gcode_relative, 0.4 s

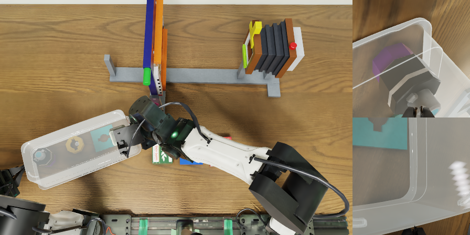R 278 147 97, 36 57 -74, 77 27 58, 0. L 154 448 86, 61 -24 -76, 79 29 54, 0. Camera 22 31 890, 33 -1 -94, 0 -100 1

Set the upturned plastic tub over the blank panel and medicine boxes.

T1 G91 G1 X-0.1 Y2.5 Z23.2 A-0.5 B0.1 C-0.4 S0.0
T2 G91 G1 X0.6 Y11.4 Z30.8 A1.3 B-0.4 C-0.1 S0.0
